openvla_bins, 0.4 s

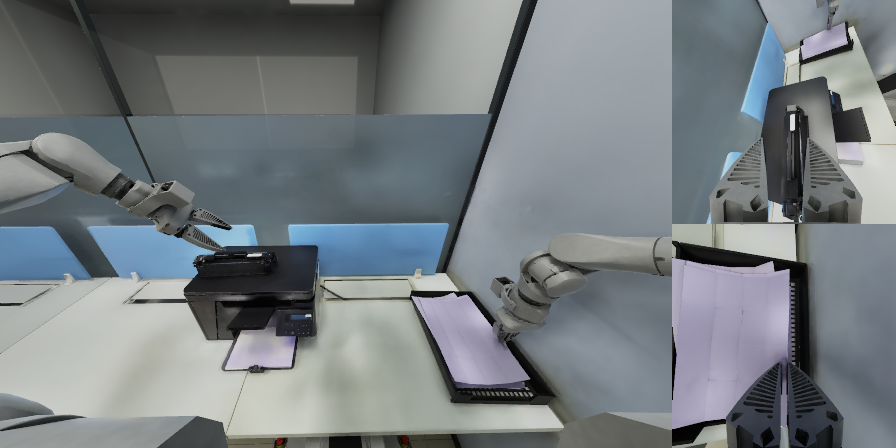R 540 372 614, 19 79 58, 98 -16 -10, 9. L -358 44 597, 49 50 72, 10 79 -61, 73. Base. Camera 714, 0 -89 -46

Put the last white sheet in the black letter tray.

139 161 139 126 130 124 0 128 128 128 128 128 128 156 128 128 128
